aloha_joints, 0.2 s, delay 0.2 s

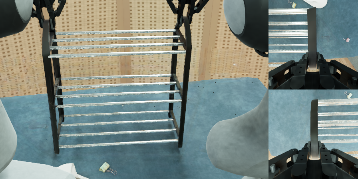R joints -24 -25 22 -121 9 109 138, 480 -228 455, 18 -2 -98, 14 99 0, 14. L joints -23 -13 13 -113 3 112 132, 533 174 456, 20 -4 -98, 13 99 -1, 17. Camera -424 119 779, 84 -18 -51, -21 -98 0
[-0.402, -0.232, 0.232, -1.976, 0.057, 1.950, 2.298, 0.19, -0.419, -0.430, 0.392, -2.120, 0.155, 1.904, 2.413, 0.17]

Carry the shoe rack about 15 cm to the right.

[-0.401, -0.214, 0.230, -1.952, 0.059, 1.935, 2.302, 0.00, -0.421, -0.415, 0.392, -2.100, 0.150, 1.894, 2.414, 0.00]
